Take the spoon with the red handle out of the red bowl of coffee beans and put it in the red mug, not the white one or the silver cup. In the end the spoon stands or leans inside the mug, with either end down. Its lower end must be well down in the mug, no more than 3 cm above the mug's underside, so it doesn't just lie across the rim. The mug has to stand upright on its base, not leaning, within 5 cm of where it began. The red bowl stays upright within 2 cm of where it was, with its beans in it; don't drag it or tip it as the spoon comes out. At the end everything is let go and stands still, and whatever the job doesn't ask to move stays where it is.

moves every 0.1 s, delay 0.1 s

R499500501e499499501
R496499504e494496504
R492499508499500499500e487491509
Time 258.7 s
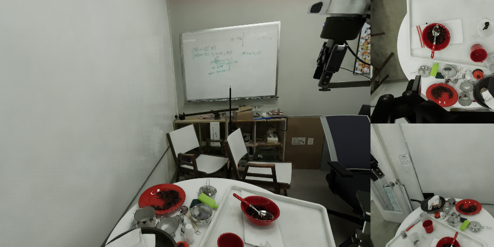C515 R589516385490596525457519412084e691458294

R486498514498501498500e478486515
R479497522497501497500e468480523
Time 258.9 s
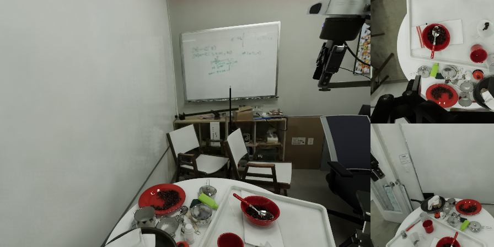C515 R589516385490596525457519412084e690458295

R472498529496502496500e457476531
R466501536495502495500e447474538
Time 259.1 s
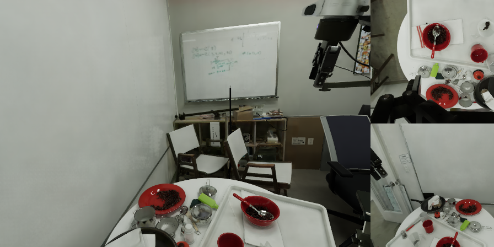C515 R587516387492597524457519412084e687455297

R462506542494503494500e438474545
R457511547493503494500e430477551
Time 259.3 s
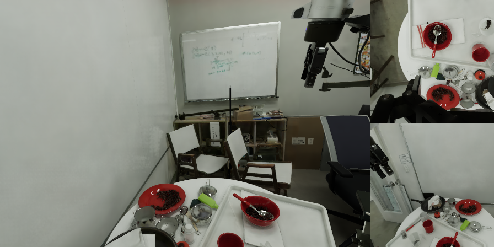C515 R582517391494597523457518412084e680452302

R453518552492503493500e424482557
R449525556491503493500e419489563
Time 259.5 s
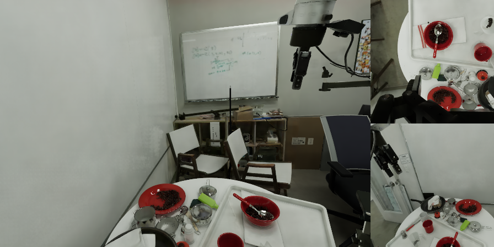C515 R577519397498598521456517412084e672449308

R447534559491502492500e415497568
R446543560491502492500e414507571
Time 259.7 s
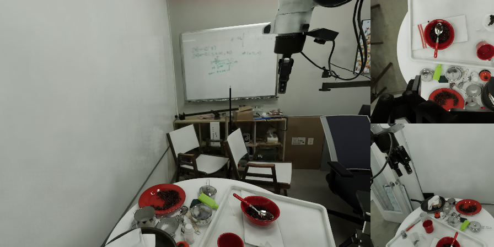C515 R570523404501598517455516412084e661447316

R447552560491502492500e414518573
R449561559490502492500e415528574
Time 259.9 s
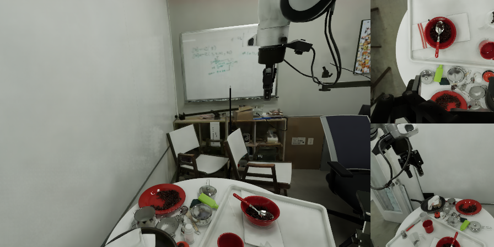C515 R563529412505599514454515412084e650447325

R451570558490502492500e418539574
R455578556490502492500e422550573
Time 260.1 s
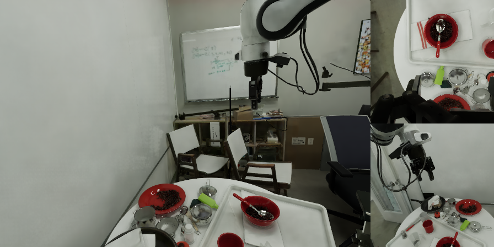C515 R557539419509599510454513412084e638451334

R460584552490501492500e428559570
R465589547490501493500e434567566
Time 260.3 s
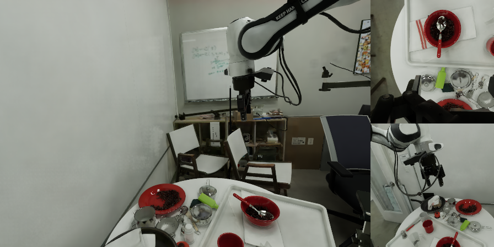C515 R552548425512599507453512412084e630455341

R470592541490501493500e442573561
R475594535490501494500e449578555
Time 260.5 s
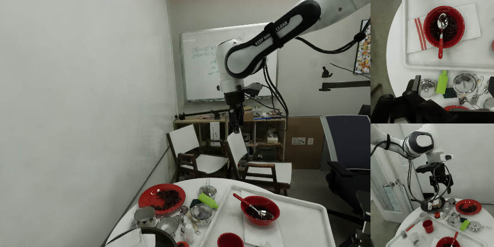C515 R547566433517598501453510412084e618465352

R480593529490502494500e457581549
R485591523491502495500e464581542
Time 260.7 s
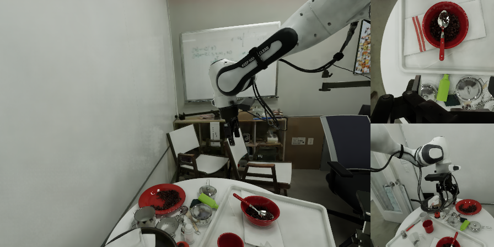C515 R544581437521598497452508412084e611475360

R489586518492501496500e471579536
R493579514492501496500e478575530
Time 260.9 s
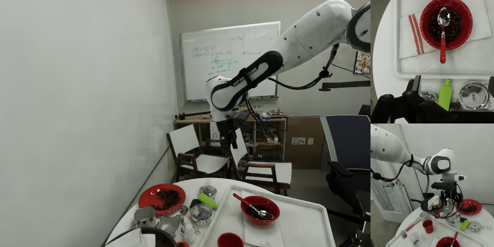C515 R543596440524597493452506413084e606486365

R496570510493501497500e483569524
R497560507494501498500e488562519
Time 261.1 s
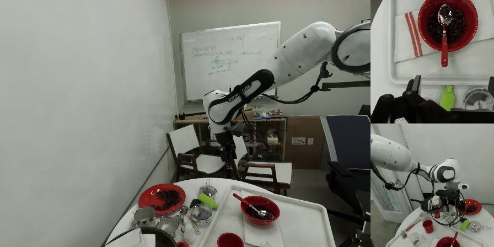C515 R543609441526596490451504413084e602496369

R498549505494501498500e492553515
R498535504495500499500e495542511
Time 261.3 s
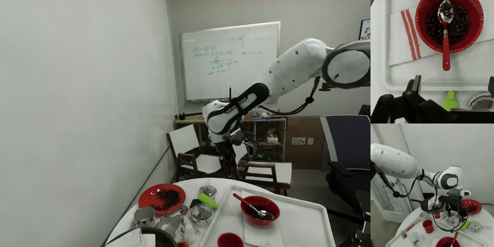C515 R544619441528595487451503413084e600504372

R497521503496500500500e497530507
R496508503e499518505
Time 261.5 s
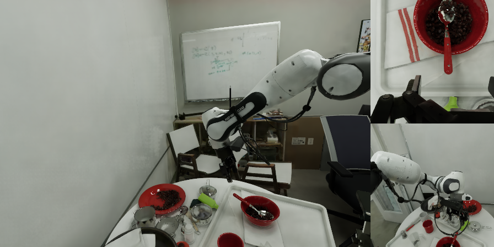C515 R544626442529595486451502413084e600510373

R496499502
R496494502
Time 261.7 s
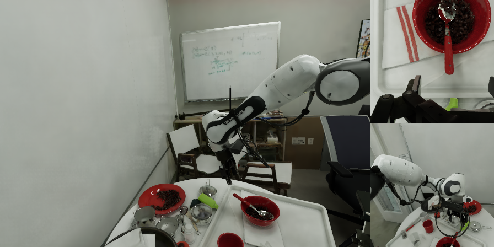C515 R544628442529595485451502413084e599512374

R497494501
R498495500
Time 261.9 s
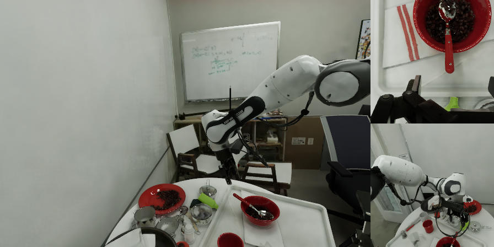C515 R543628442529595485451501413084e599513374

R499497500
hold
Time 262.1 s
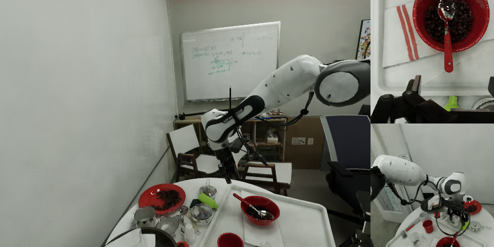C515 R543627442529594484451501413084e599513374

hold
hold
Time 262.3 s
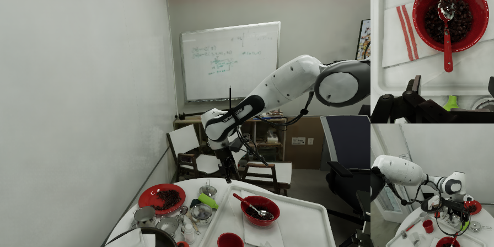C515 R543626442529594484451500413084e599513374

hold
hold
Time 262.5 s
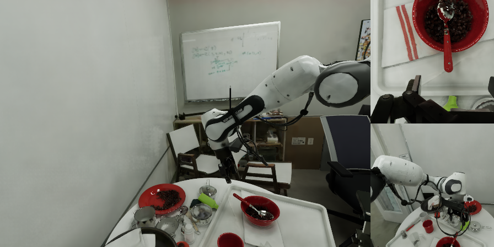C515 R543627442528594483451500413084e599514374

hold
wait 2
R504514497500500500474
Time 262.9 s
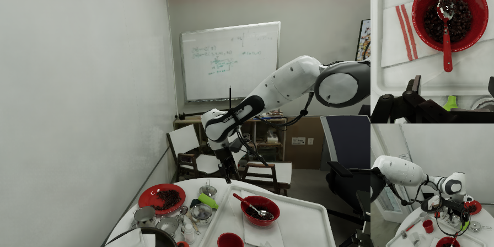C515 R543627442528594483451500413084e599514374

R507528494500499500474
R509536492501499500477
